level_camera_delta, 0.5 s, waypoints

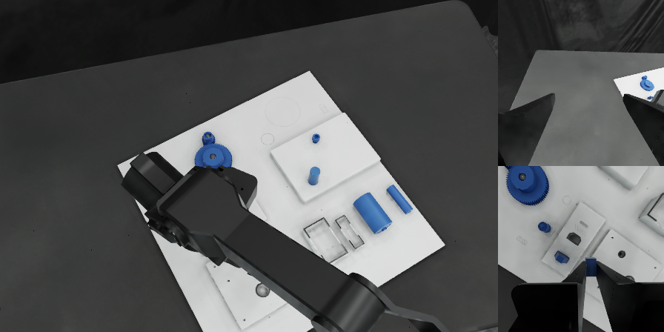R -35 698 223, 13 96 23, 90 -2 -43, 9. L -327 468 118, -19 63 75, 97 0 25, 86. Camera 759, -1 90 44, 100 1 0

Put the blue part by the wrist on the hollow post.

R498507518500448502496 L500500500500500500501
